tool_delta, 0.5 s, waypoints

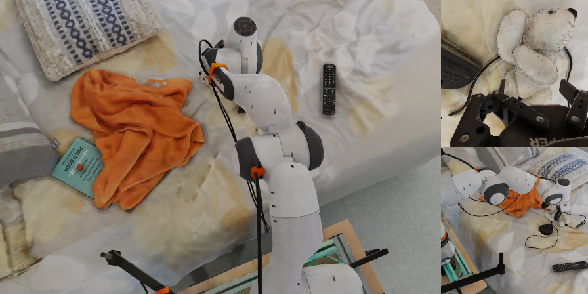R 28 1356 771, -13 98 16, -64 -21 74, 89. Camera 1396, 0 95 31, 100 0 0

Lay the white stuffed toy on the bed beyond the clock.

R510479383501501500499
